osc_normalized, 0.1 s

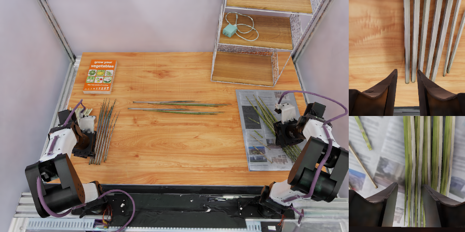R 257 -408 33, 40 16 -90, 35 -94 -2, 34. L 192 375 25, 24 -1 -97, -4 -100 0, 23. Camera -168 8 960, 50 2 -86, 2 -100 -2

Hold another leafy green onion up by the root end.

[-0.004, 0.000, 0.014, 0.001, -0.002, -0.005, 0.19, 0.000, 0.000, 0.000, 0.000, 0.000, 0.000, 0.42]
